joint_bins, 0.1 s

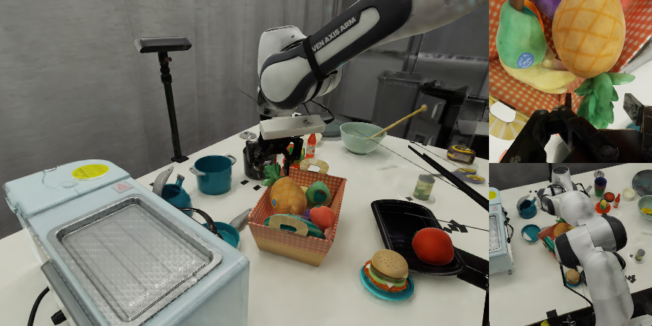R joints 7 46 -10 -83 8 128 33, 720 -9 117, -1 -2 -100, 60 80 -2, 67. Camera 362 545 502, 56 -68 -47, -77 -64 1

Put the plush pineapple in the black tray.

128 128 128 128 128 127 128 193
